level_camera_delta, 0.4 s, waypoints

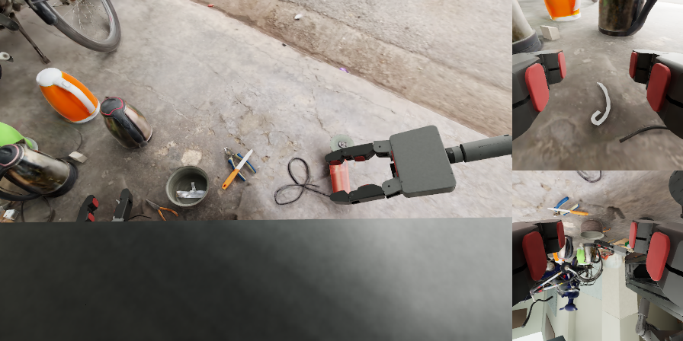R 244 703 289, -85 53 0, 0 -1 -100, 106. L -562 904 291, -19 37 91, 98 5 18, 106. Base. Camera 956, 0 91 41, 100 0 0

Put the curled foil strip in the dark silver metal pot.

R500500500500500500500 L512500489497515499500
